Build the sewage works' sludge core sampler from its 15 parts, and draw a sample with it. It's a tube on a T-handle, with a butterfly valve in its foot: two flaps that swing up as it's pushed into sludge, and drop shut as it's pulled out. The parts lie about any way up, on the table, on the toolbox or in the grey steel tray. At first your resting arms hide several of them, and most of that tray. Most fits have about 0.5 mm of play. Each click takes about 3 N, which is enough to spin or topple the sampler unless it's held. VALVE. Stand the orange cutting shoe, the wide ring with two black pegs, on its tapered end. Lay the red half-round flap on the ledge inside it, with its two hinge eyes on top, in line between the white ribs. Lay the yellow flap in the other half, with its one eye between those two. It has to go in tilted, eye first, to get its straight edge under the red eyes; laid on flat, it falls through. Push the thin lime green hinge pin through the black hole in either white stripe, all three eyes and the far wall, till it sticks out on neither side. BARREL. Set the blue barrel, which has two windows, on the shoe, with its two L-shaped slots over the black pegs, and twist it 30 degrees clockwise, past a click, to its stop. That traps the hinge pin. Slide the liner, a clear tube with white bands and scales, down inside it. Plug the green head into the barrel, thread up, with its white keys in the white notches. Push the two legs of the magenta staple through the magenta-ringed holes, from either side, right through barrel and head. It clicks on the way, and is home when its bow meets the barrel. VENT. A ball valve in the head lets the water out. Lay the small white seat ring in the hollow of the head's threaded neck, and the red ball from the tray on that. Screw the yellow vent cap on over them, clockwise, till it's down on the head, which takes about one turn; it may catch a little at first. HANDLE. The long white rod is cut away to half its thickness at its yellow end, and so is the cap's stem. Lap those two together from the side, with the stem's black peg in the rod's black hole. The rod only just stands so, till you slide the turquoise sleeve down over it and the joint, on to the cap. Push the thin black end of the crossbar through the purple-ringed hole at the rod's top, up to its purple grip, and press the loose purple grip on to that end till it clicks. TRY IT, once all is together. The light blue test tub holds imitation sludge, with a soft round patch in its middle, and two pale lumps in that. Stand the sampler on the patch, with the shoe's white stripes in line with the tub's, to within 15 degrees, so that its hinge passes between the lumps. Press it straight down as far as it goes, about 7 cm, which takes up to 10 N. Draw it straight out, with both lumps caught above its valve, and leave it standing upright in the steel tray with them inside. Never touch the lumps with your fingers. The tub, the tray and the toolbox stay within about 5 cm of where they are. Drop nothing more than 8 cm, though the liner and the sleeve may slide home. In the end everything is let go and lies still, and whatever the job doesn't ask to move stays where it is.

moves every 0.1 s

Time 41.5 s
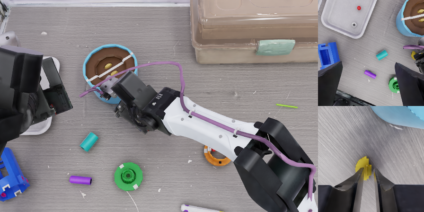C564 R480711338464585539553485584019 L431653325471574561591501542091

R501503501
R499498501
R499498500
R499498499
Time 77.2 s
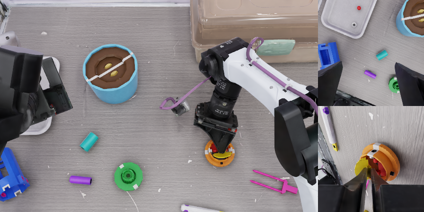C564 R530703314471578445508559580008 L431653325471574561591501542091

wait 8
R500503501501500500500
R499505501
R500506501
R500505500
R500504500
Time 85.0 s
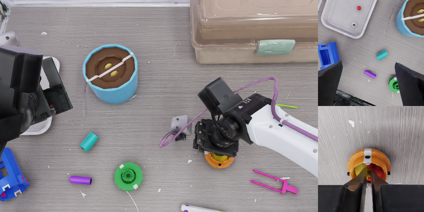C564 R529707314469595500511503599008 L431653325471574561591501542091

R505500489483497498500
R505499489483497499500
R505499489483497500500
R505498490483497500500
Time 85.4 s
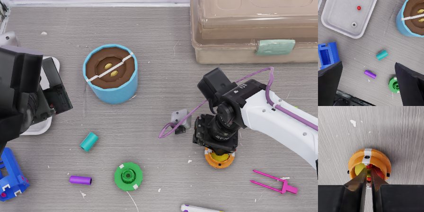C564 R529707314469594489511516598008 L431653325471574561591501542091

R505498489483497500500
R505498489483497500500
R505497489483497500500
R505497489482497501500
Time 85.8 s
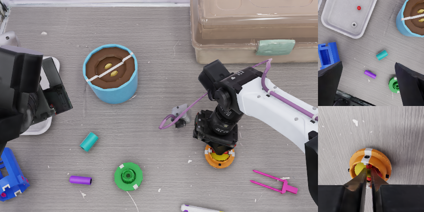C564 R529707314468592477511528595008 L431653325471574561591501542091

R505496488482497501500
R505496488482497501500
R505495489483497501500
R505495489483497500500
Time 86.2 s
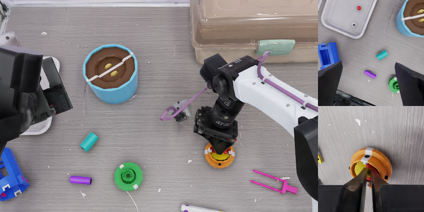C564 R529706315467588465511540591008 L431653325471574561591501542091

R505495491485497501500
R504495492487497501500
R504494493491498501500
R503492494494498500500
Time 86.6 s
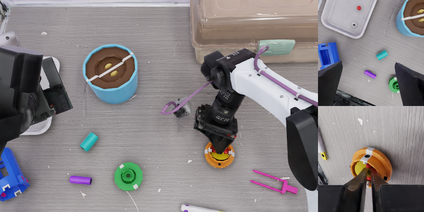C564 R529706315466584458510547587008 L431653325471574561591501542091

R503489494495498500500
R504485493496498500500
R503482494497498501500
R502479496498498501500
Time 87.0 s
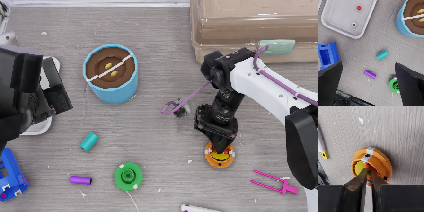C564 R529706315467584457510548587008 L431653325471574561591501542091

R502480496498498501500
R501480496498498501500
R500482494497498502500
R500482494497498502500
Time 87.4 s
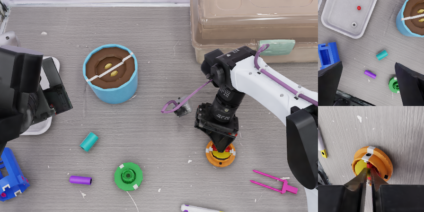C564 R530705316468585458511547587008 L431653325471574561591501542091

R500482494497499502500
R500482493497499502500
R500484493497499502500
R500487493497499502500
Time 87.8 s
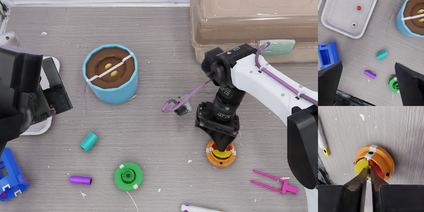C564 R530703316469585457510548587008 L431653325471574561591501542091

R499489494497500502500
R498492495
R497494497
R496496499
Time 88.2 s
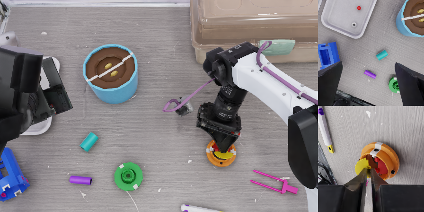C564 R531702314468583454510551586008 L431653325471574561591501542091

R497497500
R497497501
R498498501
R499498501
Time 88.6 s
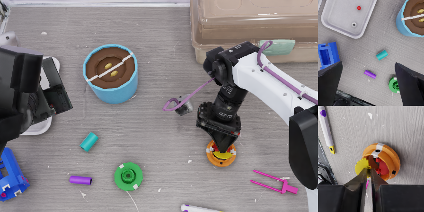C564 R530701314467583454509551586008 L431653325471574561591501542091

hold
hold
hold
R500502501
R500502501
R500502501
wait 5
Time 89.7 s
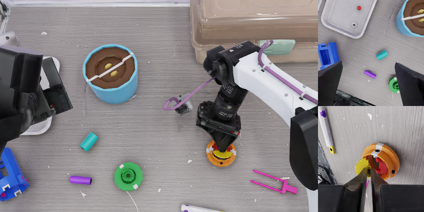C564 R530701314466583455509550586008 L431653325471574561591501542091

hold
R501503500
R501505500
R502506500499500498500
R502508500
R503507499
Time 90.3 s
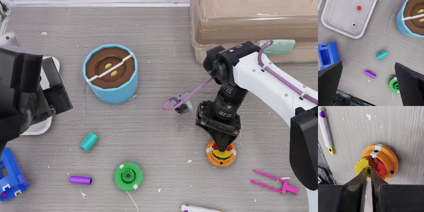C564 R530701315466583456509549586008 L431653325471574561591501542091

R503507499
R503507499498500497500
R503507499498500497500
R503507499498500497500
R503507499498500498500
R503506499
R503505499
R502503500
